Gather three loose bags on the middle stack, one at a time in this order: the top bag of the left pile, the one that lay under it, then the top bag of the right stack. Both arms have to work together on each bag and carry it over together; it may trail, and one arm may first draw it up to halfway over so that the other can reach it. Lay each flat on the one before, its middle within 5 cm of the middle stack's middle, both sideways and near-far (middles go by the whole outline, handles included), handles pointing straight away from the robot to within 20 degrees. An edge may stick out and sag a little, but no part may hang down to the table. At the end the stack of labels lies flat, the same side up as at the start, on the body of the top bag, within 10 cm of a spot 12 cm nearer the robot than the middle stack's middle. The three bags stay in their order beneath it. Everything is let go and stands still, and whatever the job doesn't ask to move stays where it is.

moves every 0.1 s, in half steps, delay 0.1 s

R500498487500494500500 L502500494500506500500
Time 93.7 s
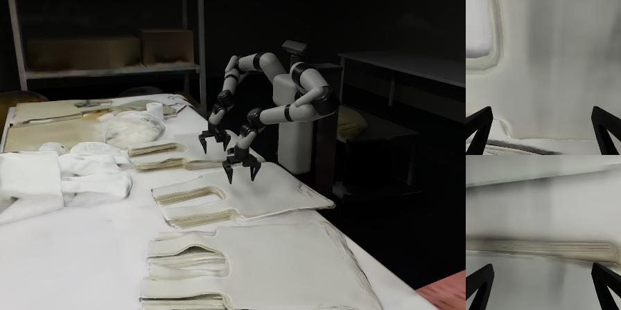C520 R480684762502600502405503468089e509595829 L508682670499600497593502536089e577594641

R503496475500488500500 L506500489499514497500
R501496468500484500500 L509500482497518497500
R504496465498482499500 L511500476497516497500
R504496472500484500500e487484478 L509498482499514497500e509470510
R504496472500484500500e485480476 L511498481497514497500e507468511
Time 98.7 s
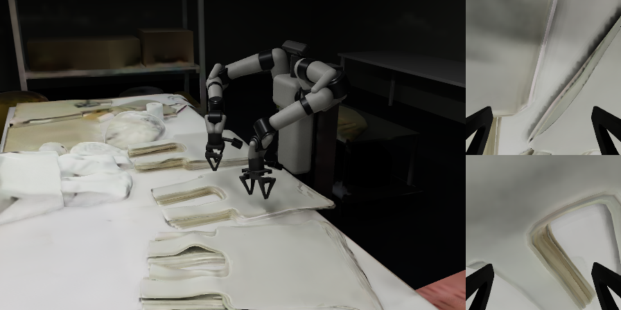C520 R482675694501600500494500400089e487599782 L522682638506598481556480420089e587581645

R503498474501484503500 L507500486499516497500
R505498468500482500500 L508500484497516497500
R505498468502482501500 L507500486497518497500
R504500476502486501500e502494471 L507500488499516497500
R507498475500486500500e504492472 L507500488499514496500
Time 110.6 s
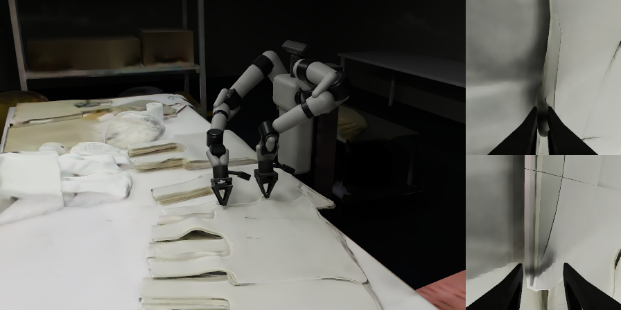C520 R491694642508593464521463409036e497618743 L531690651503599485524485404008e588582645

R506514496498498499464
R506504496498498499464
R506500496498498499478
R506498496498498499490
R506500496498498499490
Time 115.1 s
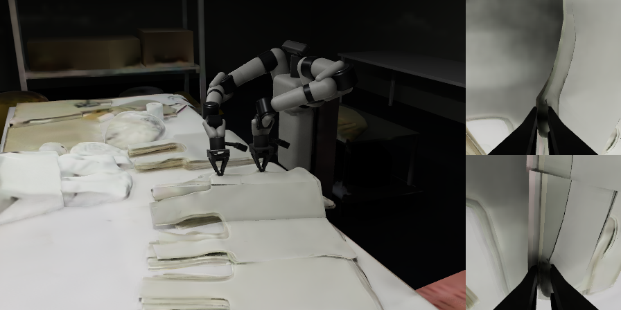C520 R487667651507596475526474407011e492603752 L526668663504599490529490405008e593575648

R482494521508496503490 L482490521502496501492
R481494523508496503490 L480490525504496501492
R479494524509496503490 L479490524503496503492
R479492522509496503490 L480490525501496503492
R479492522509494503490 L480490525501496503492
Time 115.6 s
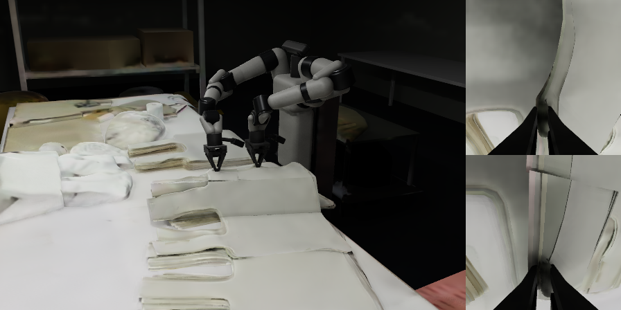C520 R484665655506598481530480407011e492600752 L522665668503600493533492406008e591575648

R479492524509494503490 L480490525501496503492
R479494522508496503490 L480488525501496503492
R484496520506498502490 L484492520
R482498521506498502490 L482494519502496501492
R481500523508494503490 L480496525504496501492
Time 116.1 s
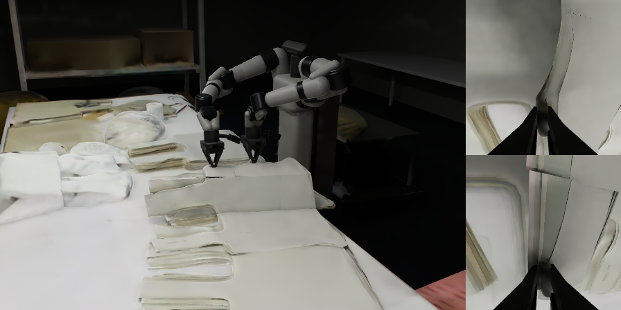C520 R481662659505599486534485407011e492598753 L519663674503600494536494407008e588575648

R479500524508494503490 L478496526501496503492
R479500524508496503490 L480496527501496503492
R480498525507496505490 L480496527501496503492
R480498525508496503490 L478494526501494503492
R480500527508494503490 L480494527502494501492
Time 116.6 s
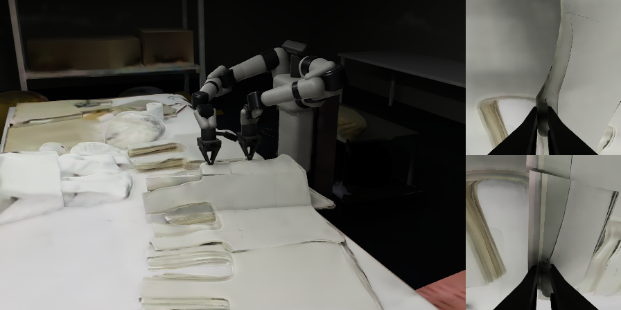C520 R478661664503600491538491408011e492596753 L515662680502600497540496408008e584576647

R482502521508496503490 L484496520
R482502521506496502490e504484499 L484500522501498503492
R481502523504496501490e503482503 L480500525501496503492
R481500523503496503490 L480500525
R481502523504496501490 L482500527502496501492e477494504
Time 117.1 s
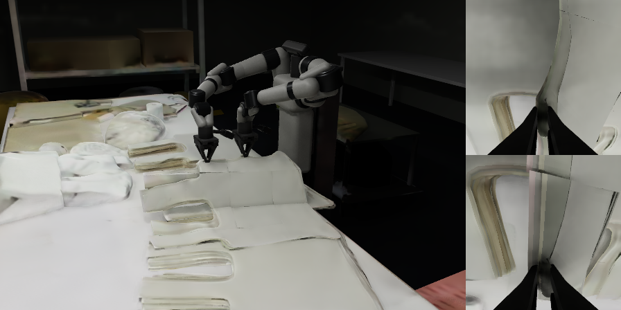C520 R474661668502600496542496409011e492594754 L511661686501600498543498410008e580576647

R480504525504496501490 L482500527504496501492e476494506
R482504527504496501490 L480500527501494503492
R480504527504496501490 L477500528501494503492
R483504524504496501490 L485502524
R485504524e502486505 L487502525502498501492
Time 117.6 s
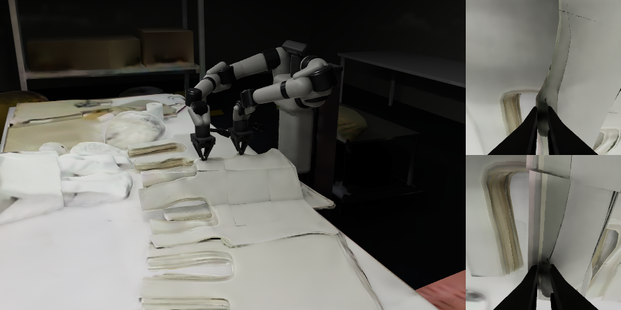C520 R471661673501600498545498411010e491593756 L507661692501600499547499412008e575576647

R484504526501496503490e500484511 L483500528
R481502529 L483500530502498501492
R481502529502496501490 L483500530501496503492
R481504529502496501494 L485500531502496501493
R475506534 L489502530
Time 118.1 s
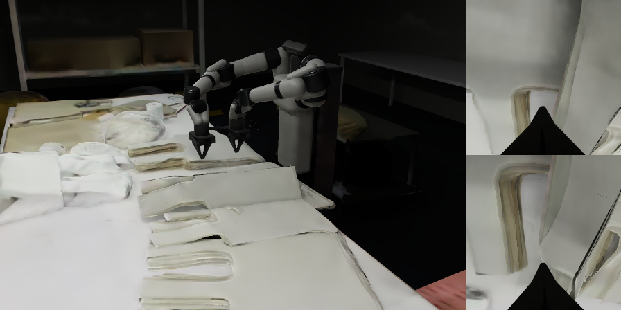C520 R470660677501600498549498413000e491591758 L503661697499600500549500413000e570577647

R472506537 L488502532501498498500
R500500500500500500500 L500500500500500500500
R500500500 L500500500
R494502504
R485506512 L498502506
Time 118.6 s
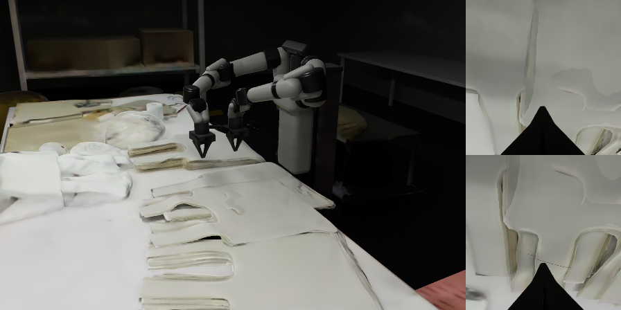C520 R471659678503600498551497414000e491590759 L502661700500600500550500413000e567578648

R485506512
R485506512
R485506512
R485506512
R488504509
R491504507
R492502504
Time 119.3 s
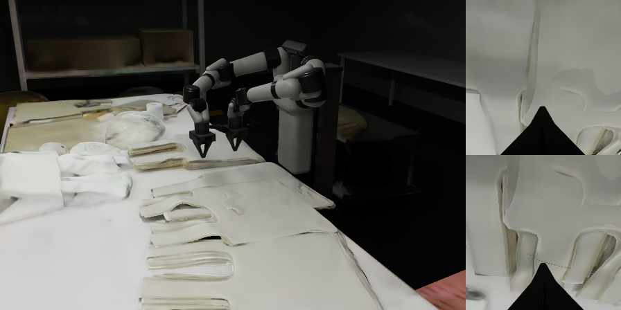C520 R471659678503600498551497414000e491590759 L502661701500600500550500413000e567578648

R494502504
R497502503
hold
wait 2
R497510508500502500516 L501508504500500500516
R495518515500504500516 L499516508500500500516
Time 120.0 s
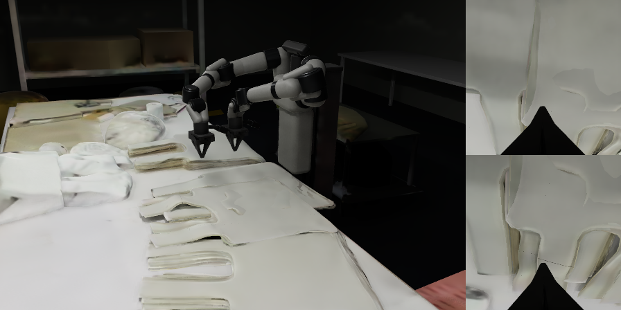C520 R470660679502600498550497414001e491590760 L501661701500600500550500413001e566578648

R493524519502506501514 L502522511501502498514
R491524518501506503500 L504524512
R494526517500506500500 L502524511500504500500
R494524517500506500500 L503524510
R491524518500506500500 L502522511501504498500
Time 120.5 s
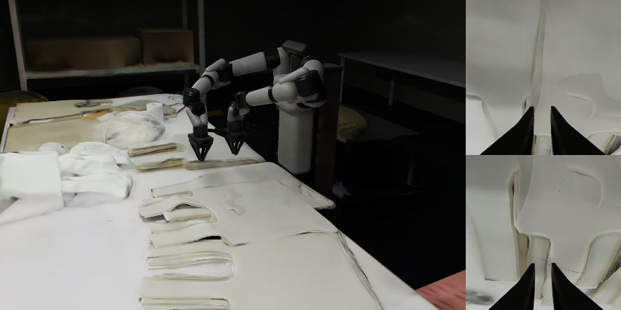C520 R468665684501600499548499412015e490591763 L501666704499600500548500412015e563581648

R495522515500506500500 L503520510
R493524514500506500517 L501522509500502500517
R493526514500506500517 L503526510500502500517
R495528515500506500511 L503526510501504498511
R495528515 L503526510
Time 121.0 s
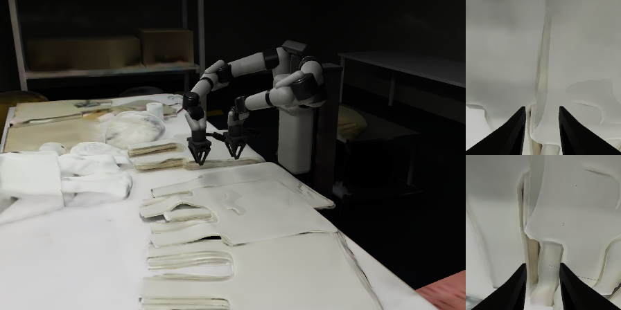C520 R466670688500600500545500411030e489593766 L501671706499600500546500411030e560584648

R495526515500506500500 L501524509
R495526515500506500500 L503526510500502500500
R495528515500506500500 L502526507500504500500
R497522509 L504520506
R497522508500504500506 L502520505501502498506
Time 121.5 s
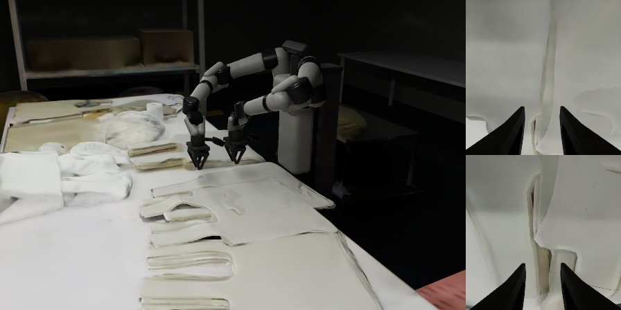C520 R465676692500600500543500409031e488595768 L501677709500600500543501410031e557587648

R499526504499504502506 L501526503500502500506
R498532506 L503532503
R500532506 L505532504
R498530506 L502530505
R495532507500506500500 L501530503
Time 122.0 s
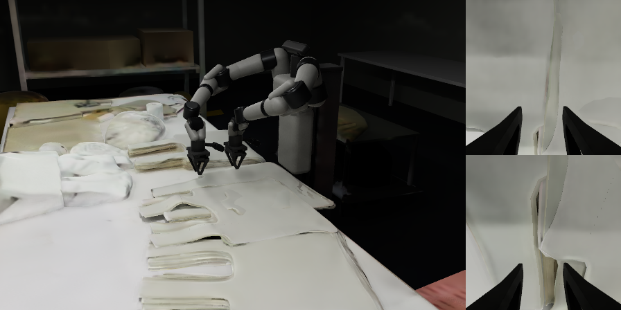C520 R465682694499600500542501409036e488598769 L501683710499600500542501409036e554591648

R495528507500506500500 L503524503
R497528501 L502526501
R498530499 L502530501
R499534497 L503534499
R503534497 L504532501
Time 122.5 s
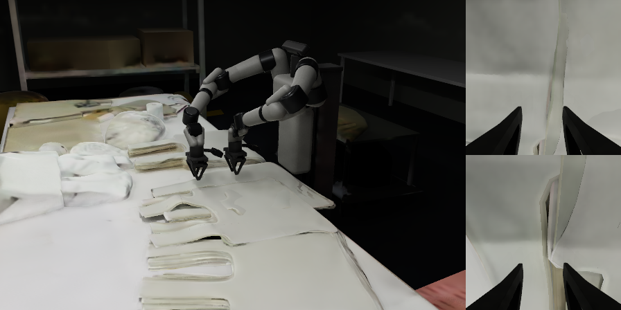C520 R463689696499600501540502408036e488601769 L501689710499600500542501409036e552595648

R505532493 L503532499
R505524491 L503524499
R503524492 L503524499
R503528492 L500528500
R505534493 L504534499
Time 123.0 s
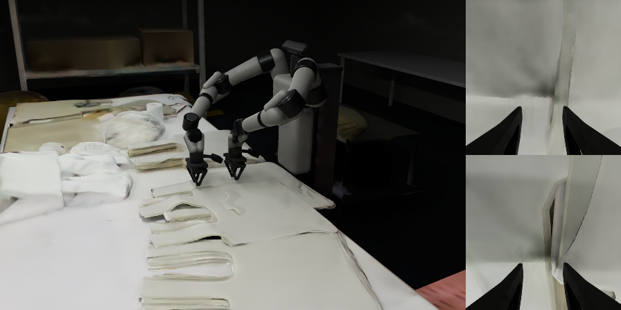C520 R462696697499600501539502408036e488605768 L501696710499600500542501409036e550599649

R505528493 L506528500
R505514491498502499464 L503514499501502498464
R503504491498502499464 L501504498501502498464
R504504495500502500477 L502502501500502500477
R502502494 L503502503500500500492
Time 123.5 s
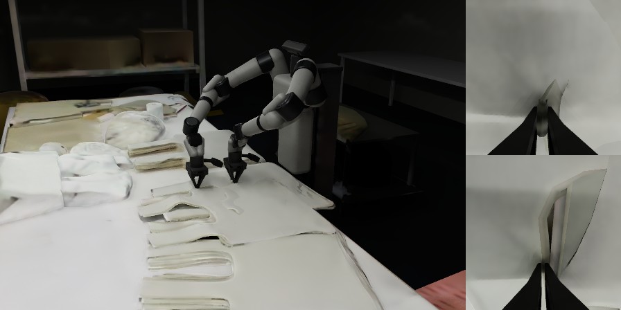C520 R463700696499600501539501408002e488608767 L501700710499600500543500409008e549601649

R502502494 L503500503500500500492
R502502494 L504502501501500498492
R502502494 L504502501
R503490497 L503488503
R504478499 L503476503
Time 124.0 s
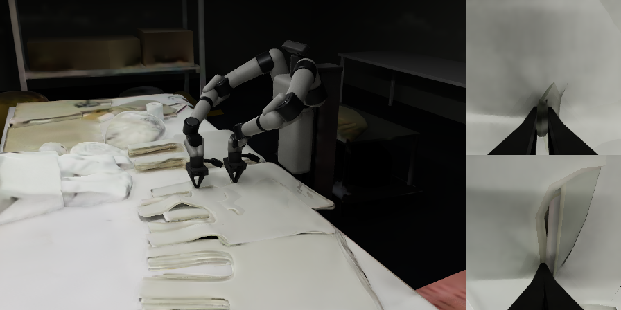C520 R462700696499600501539501408000e488607767 L501700710499600500542501409008e549601649

R501468503 L501468503
R499464502 L498464499
R495464507 L496462501
R493470508 L497468497
R492470510 L497470497
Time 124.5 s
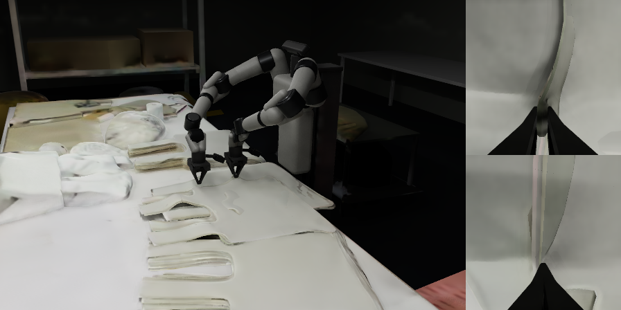C520 R465694695499600500540500408000e488604768 L502694712500600501542501409008e550598649

R495468509 L498468499
R495464509 L497464501
R494466511 L498464499
R494466511 L498464499
R494470511 L498470499
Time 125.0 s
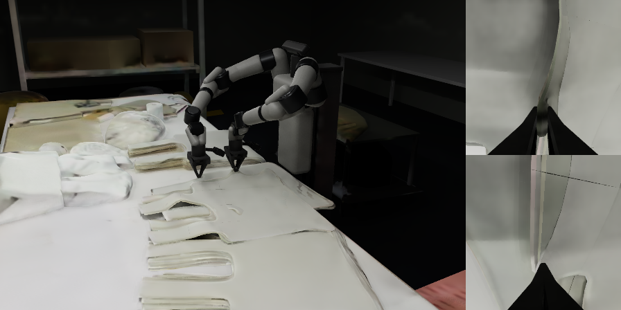C520 R465687696499600500540500408000e488600771 L502687713500600501542501409008e551594649

R494470511 L500470500
R496468511e500488519 L499468502
R495466513e499486521 L499464504
R497466514 L497464503
R497466514 L499466502
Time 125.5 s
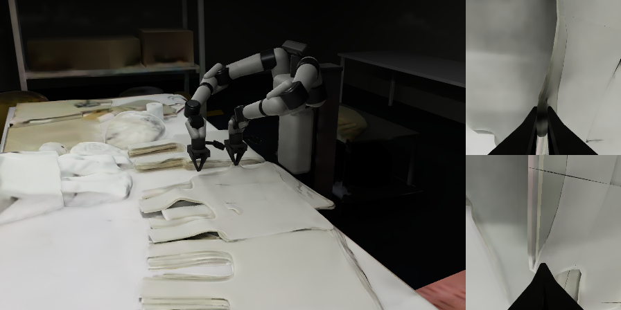C520 R465680697499600500539500408000e488597774 L502680714500600501542501409008e552591649

R498468512 L498470499
R497480509 L498482499
R495492507 L499490497
R496496505 L499494496
R496496505 L499494497
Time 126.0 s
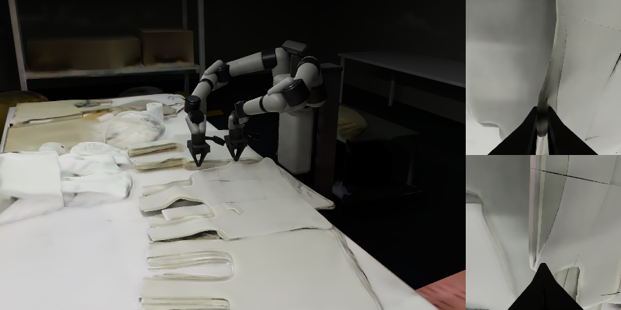C520 R465676698499600500539501408000e488594776 L502677715500600501542501409008e553589649

R498496506 L499494496
R498496506 L499494497
R499496504 L499496497
R499496502
hold
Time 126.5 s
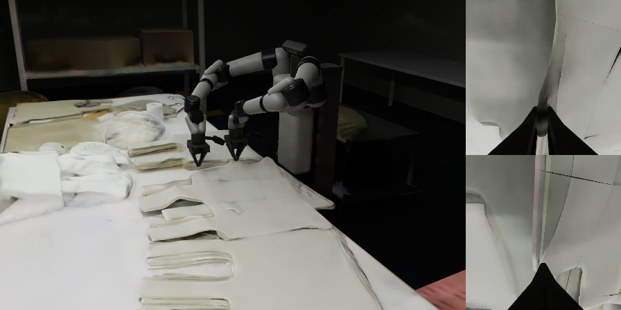C520 R464676699499600501539501408000e488594776 L502676715500600501542501409008e553588649

hold
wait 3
R500500500500500500538
R500500500500500500538
R500500500500500500530
R500500500500500500510
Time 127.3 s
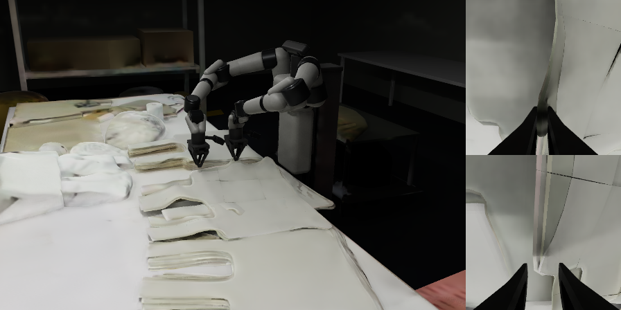C520 R464676699499600501539501408032e488594776 L502676715500600501542501409008e553588649

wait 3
R500510500
R499518502
R500522500
R501524498
R501522496
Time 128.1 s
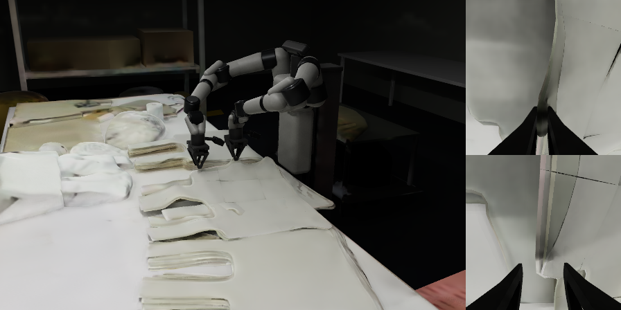C520 R464678700499600501539502408037e488594776 L502676715500600501542501409008e553588649

R501520496
R501520496
R504518495
R505514493
R504510495498498499463
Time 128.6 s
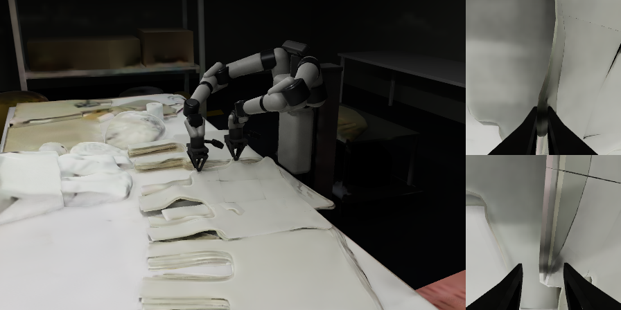C520 R463681700499600501538502408037e487596776 L502676715500600501542501409008e553588649

R502508494498498499463
R502506494498500499477
R504506495500500500492
R504504495500500500492
R501504496500500500492
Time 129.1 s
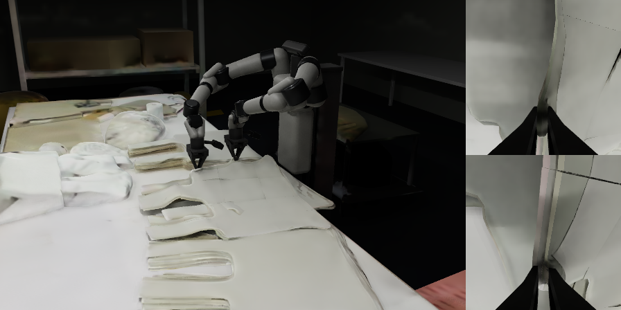C520 R464681700499600501538501408009e487597776 L502676715500600501542501409008e553588649

R501492498
R501478498
R501468498
R500474500
R502486501
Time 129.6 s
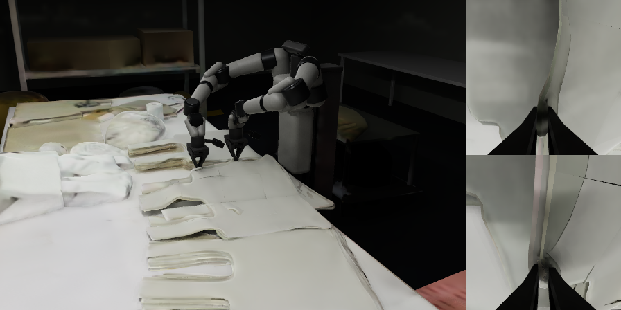C520 R464679699499600501539501408009e488595775 L502676715500600501542501409008e553588649

R501494503
R502496505
R501496504
R501496503
R502496501
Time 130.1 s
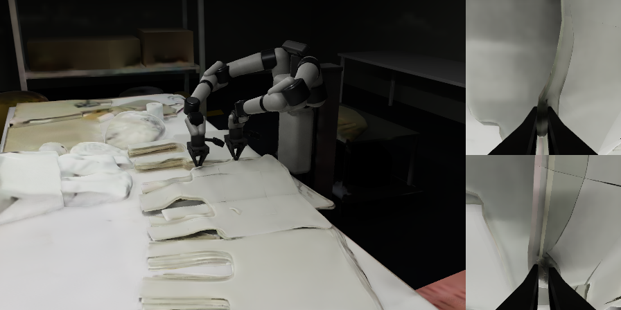C520 R464678699499600501539501408009e488595775 L502676715500600501542501409008e553588649

hold
hold
hold
hold
hold
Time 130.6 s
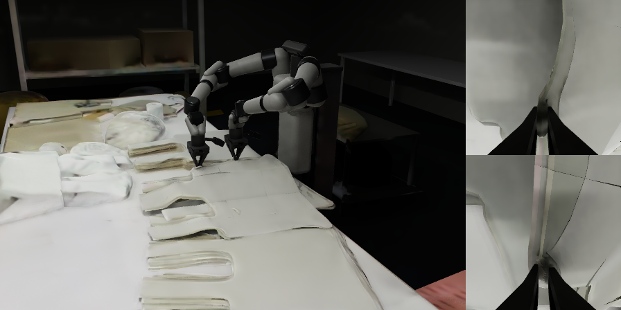C520 R464678699499600501539501408008e488595776 L502676715500600501542501409008e553588649

R497500509500498500492 L496502511
R493502521 L492504523
R490504526500496500492 L489508530500498500492
R489506526 L485508529
R489506524497496501492 L486510527500494500492
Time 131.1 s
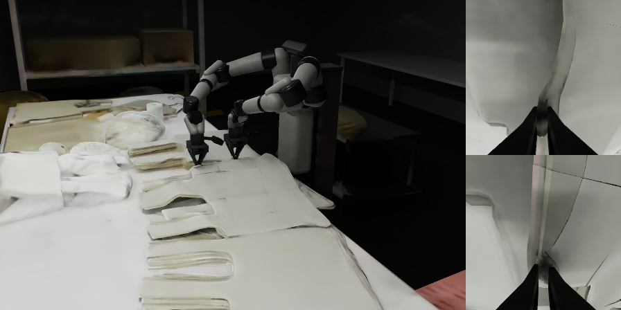C520 R463678702500600501540501408008e488594778 L501676719499600501542501409008e550590650

R491506524497494501492 L486510527
R490508526 L489510526
R490508526 L489510524499496497492
R490508526500496500492 L489510526
R492508529 L488510528498494499492
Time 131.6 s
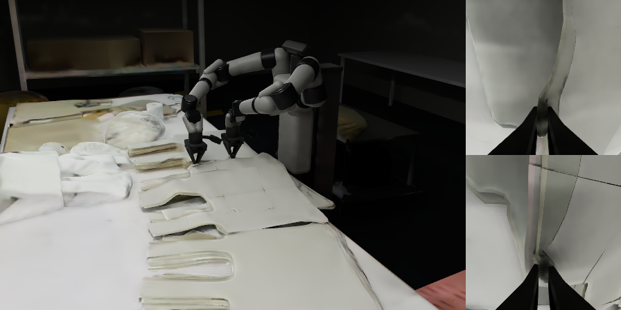C520 R461678707499600500542500409008e488594781 L498678726499600501544501410008e544593653

R492510529502496501492 L489512526
R492510529 L489510526501496498492
R490510526500496500492 L489510526
R490508526 L489510524500494500492
R490510528500496500492 L489514524
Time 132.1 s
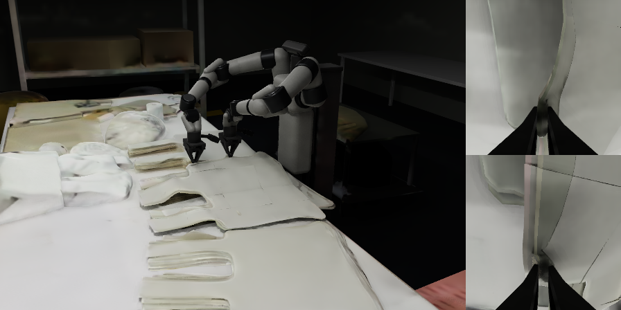C520 R459679713499600500544501410009e488593784 L495679733499600501546502411008e538597657

R490514526 L489518524
R490516526501496498492 L492520523499496497492
R492516527 L492520523
R492516529500496500492 L490520522499496497492
R490516528 L490520522498494499492
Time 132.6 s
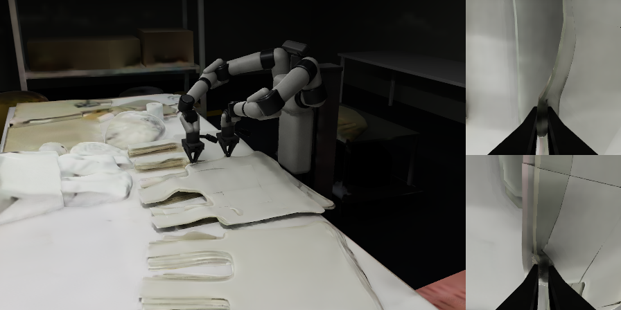C520 R457682719499600500547501412009e488594787 L493681739499600502548502413008e533601661

R493510519 L495514513
R496514518 L497518509
R496520518500498500492 L497526509
R496526524 L497532514
R496526524501496498492 L498530516499496497492
